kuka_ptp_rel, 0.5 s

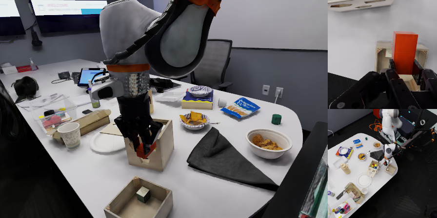R joints 8 22 29 -129 -23 148 -55, 426 329 180, 2 -3 -100, -95 -32 -1, 29. Camera 68 550 483, 68 -60 -42, -68 -73 -8

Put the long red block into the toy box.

PTP_REL {A1 -5.81, A2 -0.26, A3 -0.49, A4 2.12, A5 1.59, A6 -1.99, A7 -10.87}
GRIP(0.0)
